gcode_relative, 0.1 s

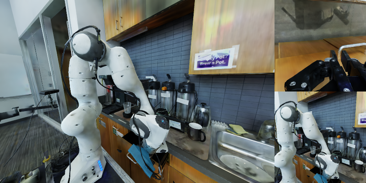R 186 -219 111, 3 39 -92, 2 92 39, 16. Camera -151 -490 625, 75 63 -19, 64 -77 -2

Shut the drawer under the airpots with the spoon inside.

G91 G1 X7.5 Y-0.9 Z-5.8 A0.0 B-1.9 C-0.1 S16.4
